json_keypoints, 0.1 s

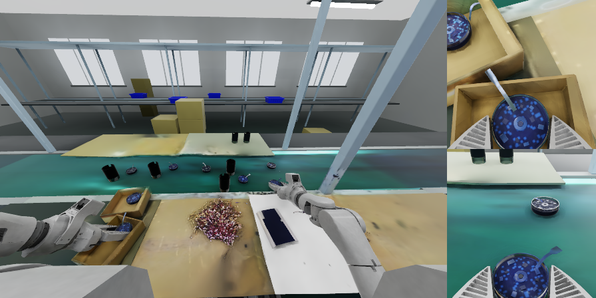R 426 -289 21, 86 4 -51, 4 -100 0, 63. L 149 436 36, 46 -15 -87, -31 -95 0, 64. Base. Camera -121 26 573, 87 0 -50, 0 -100 0
{"right": {"points": [323.3, -293.0, 82.3, 424.5, -247.4, 20.8, 428.1, -329.9, 21.0]}, "left": {"points": [93.4, 454.5, 141.3, 135.4, 396.4, 36.3, 161.9, 476.4, 36.4]}, "base": [0.0, 0.0, 0.000]}

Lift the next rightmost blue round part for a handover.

{"right": {"points": [323.2, -285.9, 111.0, 426.0, -260.4, 50.8, 428.0, -302.5, 51.1]}, "left": {"points": [93.4, 454.4, 141.3, 141.7, 415.3, 36.3, 155.7, 457.5, 36.4]}, "base": [-0.2, -0.2, 0.000]}
